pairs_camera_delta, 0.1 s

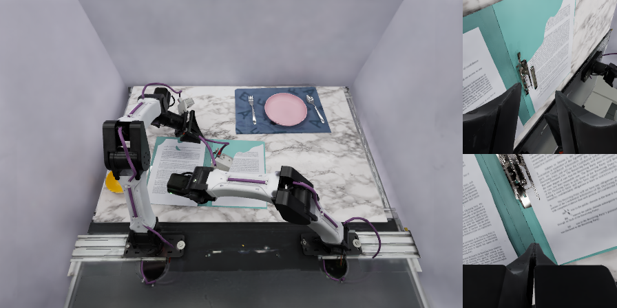R -76 121 832, 14 -13 98, 89 45 -6, 0. L -129 -62 892, 78 27 57, 63 -27 -73, 39. Camera 852, 0 -49 -87

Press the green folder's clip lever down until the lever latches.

R: position x=+0 y=+2 z=+8 | L: position x=+39 y=+29 z=+36 rotation rx=-9.2 ry=+6.2 rz=-3.4 grip=+1
